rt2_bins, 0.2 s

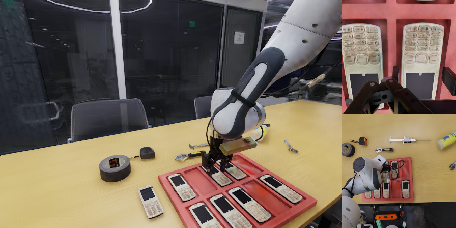R 509 45 31, -1 0 -100, 0 100 0, 62. Camera 67 458 473, 86 -40 -31, -42 -91 0

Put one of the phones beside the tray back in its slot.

0 128 132 140 128 128 128 31
